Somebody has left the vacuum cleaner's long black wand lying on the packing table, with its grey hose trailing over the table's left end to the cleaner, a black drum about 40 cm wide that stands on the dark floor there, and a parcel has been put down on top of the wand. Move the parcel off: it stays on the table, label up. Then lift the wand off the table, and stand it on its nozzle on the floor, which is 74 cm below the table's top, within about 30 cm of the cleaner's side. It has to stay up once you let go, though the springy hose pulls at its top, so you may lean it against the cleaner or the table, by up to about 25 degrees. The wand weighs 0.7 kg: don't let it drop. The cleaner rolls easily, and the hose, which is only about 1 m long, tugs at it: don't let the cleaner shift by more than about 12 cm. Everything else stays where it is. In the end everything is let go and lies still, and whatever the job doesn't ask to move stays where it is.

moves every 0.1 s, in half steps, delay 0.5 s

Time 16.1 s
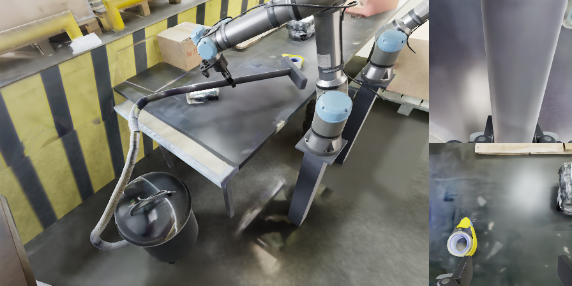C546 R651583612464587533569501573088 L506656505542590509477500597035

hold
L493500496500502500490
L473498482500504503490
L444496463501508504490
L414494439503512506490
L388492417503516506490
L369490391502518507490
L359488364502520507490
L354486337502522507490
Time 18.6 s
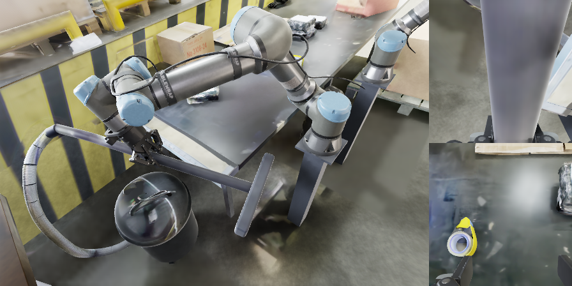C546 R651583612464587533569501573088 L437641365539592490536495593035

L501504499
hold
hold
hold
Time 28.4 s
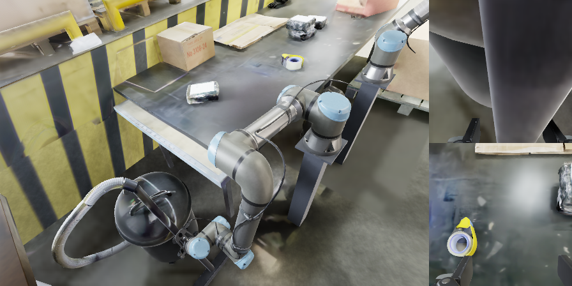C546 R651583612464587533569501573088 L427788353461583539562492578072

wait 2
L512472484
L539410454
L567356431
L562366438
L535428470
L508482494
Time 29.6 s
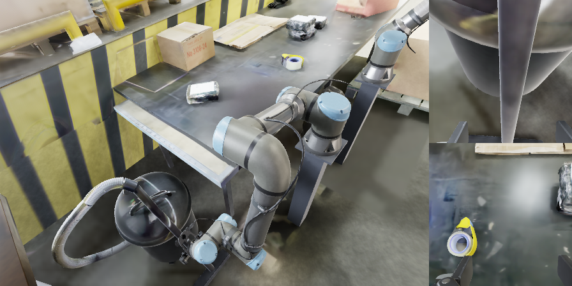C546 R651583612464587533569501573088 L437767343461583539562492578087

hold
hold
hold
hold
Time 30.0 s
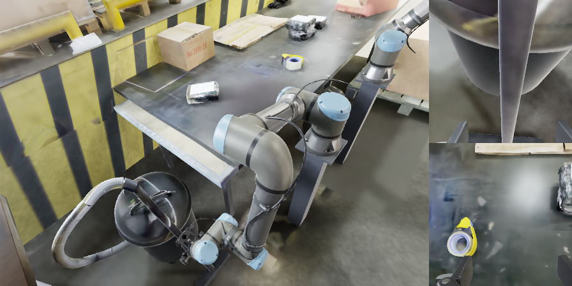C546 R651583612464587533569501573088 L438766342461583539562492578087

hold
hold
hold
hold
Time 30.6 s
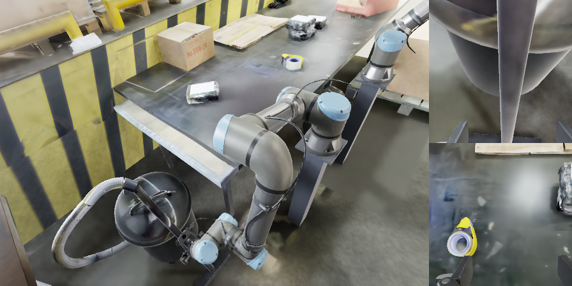C546 R651583612464587533569501573088 L438766343461583539562492578087

done
